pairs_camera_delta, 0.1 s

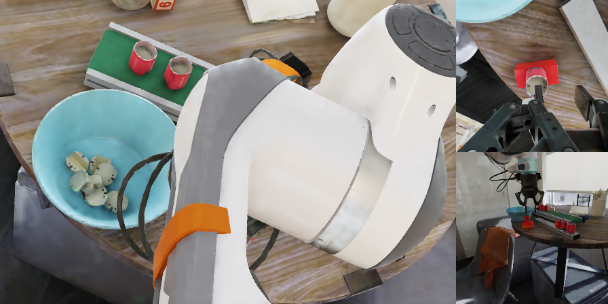R 37 76 708, -31 43 85, 72 -48 51, 42. Camera 711, 31 -43 -85

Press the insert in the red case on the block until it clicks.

position x=-2 y=+2 z=+9 rotation rx=+0.4 ry=+0.3 rz=+0.2 grip=-1
